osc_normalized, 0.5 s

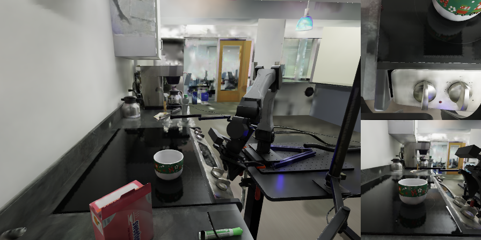R 265 235 50, 46 -1 -89, 1 -100 2, 62. Camera 500 814 441, -7 -95 -29, -100 8 0

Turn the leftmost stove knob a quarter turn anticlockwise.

[0.027, -0.016, -0.096, 0.001, -0.001, -0.003, -0.68]
